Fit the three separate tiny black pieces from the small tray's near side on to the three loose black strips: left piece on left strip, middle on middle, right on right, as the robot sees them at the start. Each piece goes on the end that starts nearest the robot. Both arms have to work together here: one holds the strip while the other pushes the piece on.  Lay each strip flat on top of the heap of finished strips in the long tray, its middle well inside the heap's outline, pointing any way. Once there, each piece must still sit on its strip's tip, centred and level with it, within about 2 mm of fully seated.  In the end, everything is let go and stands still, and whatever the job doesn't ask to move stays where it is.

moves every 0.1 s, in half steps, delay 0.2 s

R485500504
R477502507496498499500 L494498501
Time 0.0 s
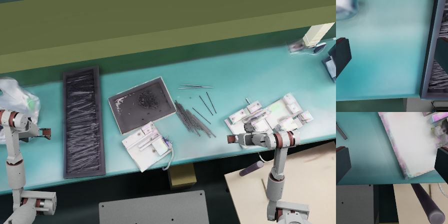C572 R573817328495596527599502513079e598806257 L373813321500600501599500513078e376794260

R446500515494496499500 L494498501
R422500524492494499500
R404500528492490499500
R397500529492490499500
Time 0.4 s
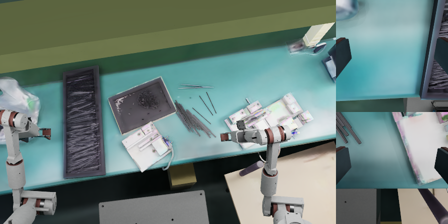C572 R562817331494597524598502517079e592805263 L373813321500600501599500513078e376794260

R393498531490492499500
R393498531490492497500
R393498531490490497500
R395498529490490497500
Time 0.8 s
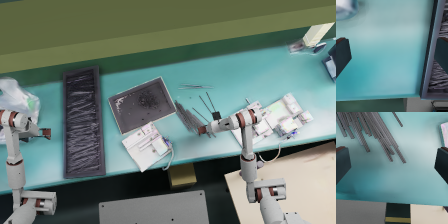C572 R539817338495598517597501524079e577801274 L373813321500600501599500513078e376794260

R395502529490492497500
R395506529490492499500
R395510529490490499500
R395514529492490497500
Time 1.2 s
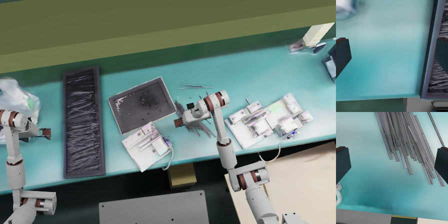C572 R517818344496599511595501531079e561794283 L373813321500600501599500513078e376794260

R396518527493492495500
R396520525490492497500
R404516524490492497500e447442540
R412514523490492497500e450436540
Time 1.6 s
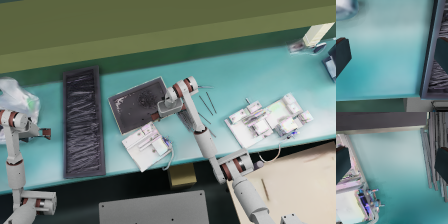C572 R495822350497600505593501537079e547785290 L373813321500600501599500513078e376794260

R441510519494494497500
R461506509496496498500
R483504504
hold
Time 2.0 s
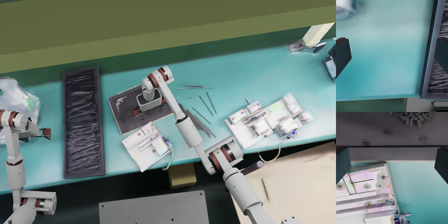C572 R481824354499600501591500541079e539776295 L373813321500600501599500513078e376794260

hold
hold
R509504507500502500460
R516508518500502500460
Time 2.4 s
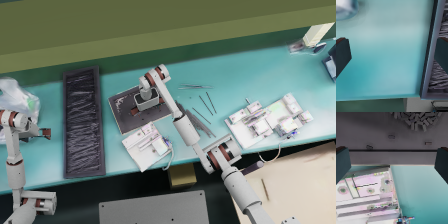C572 R480824354500600500591500542079e538774296 L373813321500600501599500513078e376794260

R528514530500500500460
R537520539500500500476
R536524531498500500492
R530526520
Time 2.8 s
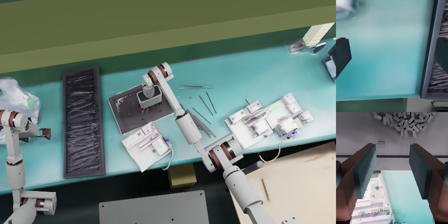C572 R485827360500600501591500542028e540774297 L373813321500600501599500513078e376794260

R519524507
R512522498
R509516495
R506510497
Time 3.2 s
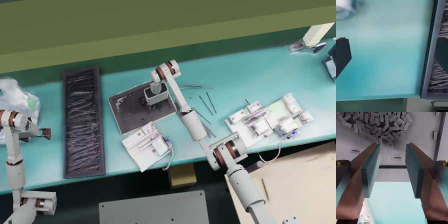C572 R489831362500600500591500542026e543775298 L373813321500600501599500513078e376794260

R502506500
Re509500505
Re509500505
hold
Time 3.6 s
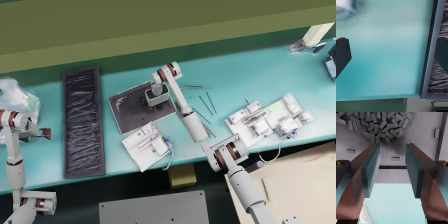C572 R489833361499600500591501542026e544776298 L373813321500600501599500513078e376794260

hold
hold
R502502498500502500490
R502502498500502500490
R502502500500500500493
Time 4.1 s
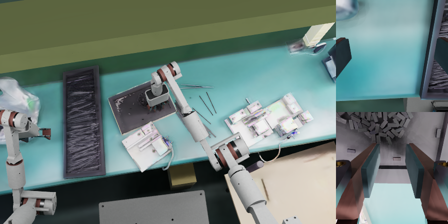C572 R489833362500600500591501542024e545776298 L373813321500600501599500513078e376794260

R502502500
R502504500500502500500
hold
R502502500
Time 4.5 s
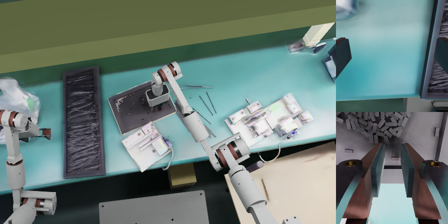C572 R490833362499600500591501541017e545776298 L373813321500600501599500513078e376794260

R502504500
R504504501500502500500
R504504501
hold
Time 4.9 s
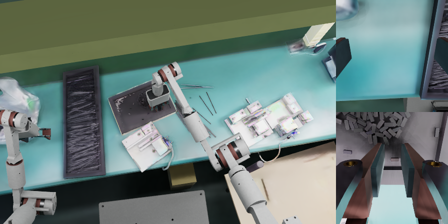C572 R490834362499600500591501541017e545777298 L373813321500600501599500513078e376794260

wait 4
R500502500
R500504498
R502504498
R500506498
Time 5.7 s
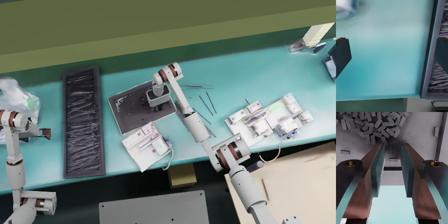C572 R490835362499600500592501540017e545777298 L373813321500600501599500513078e376794260

hold
R500502500
R500500500
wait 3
R500500500500500500491 L510500503500496500460
R500500500500500500491 L518502504500492500460
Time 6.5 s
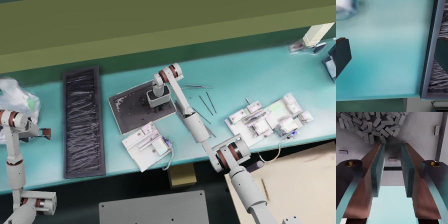C572 R491835362499600500592501540017e546777298 L373813321500600501599500513078e376794260

R500500500500500500494 L523504507500488500460
L527504508500486500474
L541506511500482500489
L553508515500476500500
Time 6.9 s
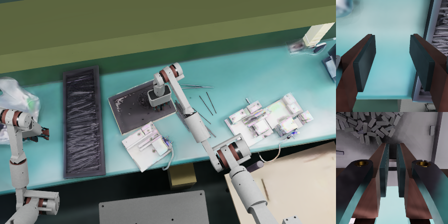C572 R492835362500600500592500539008e546777298 L377814323500600501598500522028e380794261

R500496500 L558508518498474500500
R500492502 L560508518498474500500
R494486503500504500500 L562510518500472498500
R490482503500506500500 L564510518500470498500
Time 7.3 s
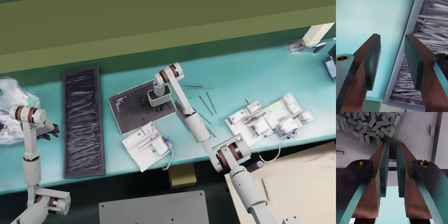C572 R491835362500600500592500539008e545777298 L388816326500600500591501541025e391794263

R470484494500522500500 L564510516500470500500
R455486486500538500500 L566508517500472500500
R436492478500550500500 L566508517498472500500e529494508
R425496474500558500500 L564510518498470500500e519492508
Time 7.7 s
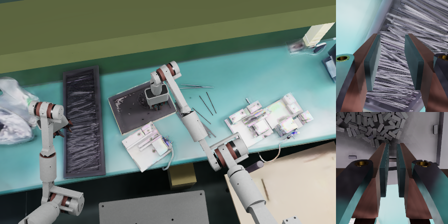C572 R486832361500600500597500523008e541775297 L401817330500600500579500561025e402793264

R431500473500550500500 L558510518500472500500
R445502477500542500500e469484494 L558508516500474500500
R466508485500526500500e488492498 L558508516500474500500e517492508
R485514494500510500500 L558508516500474498500e505492511
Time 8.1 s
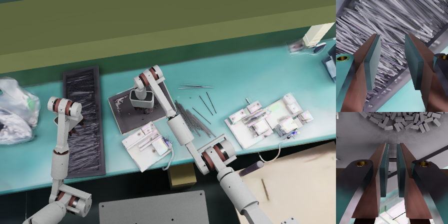C572 R472832356500600500599500483008e532771295 L414820334500600499564501577025e409792265

R494516497 L539506513500480500500
R498514498 L527506510498486500500
R500508498 L526504505498490500500e489496511
R500504498 L524502505500490500500e474498511
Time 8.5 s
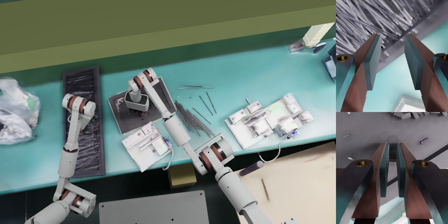C572 R470834356499600500598501479008e531771294 L424821336500600499551501586025e411790266

L507502505
hold
hold
hold
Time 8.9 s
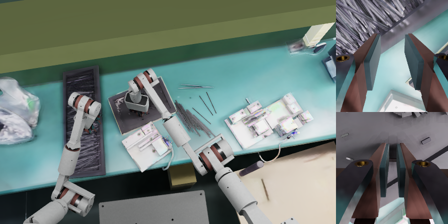C572 R470835355499600500598501479008e531771294 L427821337501600499547500588025e410790268

R500500500500500500509
R500500500500500500509
R500500500500500500507
hold
hold
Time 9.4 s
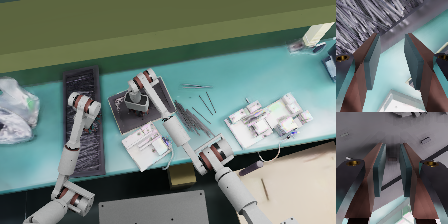C572 R470835355499600500598501479015e531771294 L427821337501600499547500588025e410790268

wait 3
R500496500
R500492500
R504482501 L510500503e474496511
R508474503 L519502508500496500500e470492516
R533472510500492500500 L526504515500494502500
R558474516500486500500 L538506519500492502500
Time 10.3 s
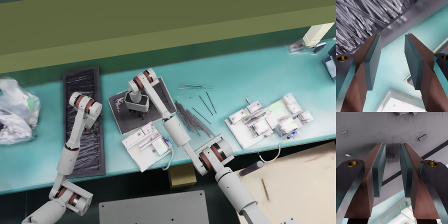C572 R471832355500600500598500479015e532772295 L429822338501600499546501589025e409789269

R590480522502482500500 L554508523500490500500
R608482526502476500500e586530523 L563508526500490500500e505476527
R617490527500476500500e592526524 L569508529500488500500e500470534
R621494532500476498500 L564508532500488502500
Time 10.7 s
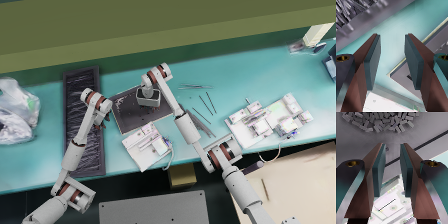C572 R487827358499600500600501494015e543775297 L441823343501600499539501592025e411785273

R621500530500478498508 L569510531500488500500
R621504528500478500508 L573508530500488500500e522462529
R621508528500476500506 L567510527500488500500e512460534
R619510527500476500500 L557508527502490500500
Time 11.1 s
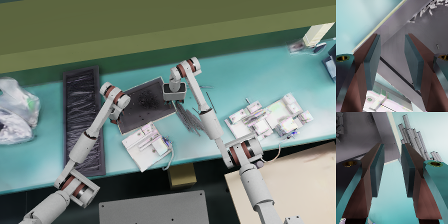C572 R512826365500600500599500514022e561779301 L455826349501600499529501596025e416778278

R619510527500478500500 L548512520500492500500
R619510527500478500500 L541514513500494500500e505470523
R600512521500480500500e557508493 L528514506e487478523
R581516516500486498500e541508491 L510514503
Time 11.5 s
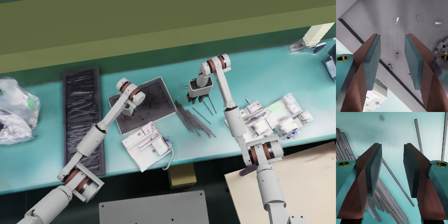C572 R536828370500600500595501532022e577782302 L467829353502600499523501597025e419772283

R543524508500492500500 L506514501
R520526505 L508514499e484488514
R508522501 L506510499e475484519
R502514500 L496506503
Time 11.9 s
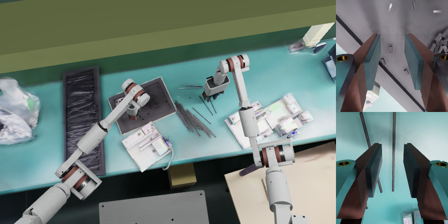C572 R547832373500600501592500539022e584783301 L469832353502600499523501597025e417770285

R500506500 L498504502
hold
hold
hold
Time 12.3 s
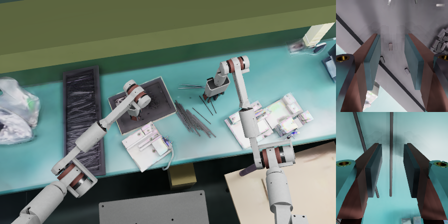C572 R547834373500600500592500539022e585783300 L469833354501600499523500597025e415769287

R498502500500500500491 L500500500500500500489
R496502499500500500491 L500502500500500500489
R498502500500502500494 L498502500500500500493
R496502499 L498504498e476486515
R496502499 L498504498e471482519
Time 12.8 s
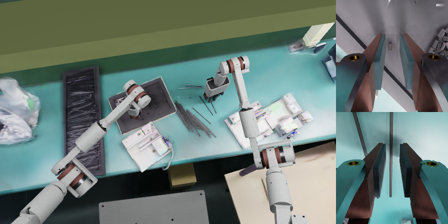C572 R547834373500600500592500539014e585783300 L468833354501600500523500597014e414768287

R496502499 L492502503
R498504500 L498502502
R500504500 L498504500
R500504500 L498504498
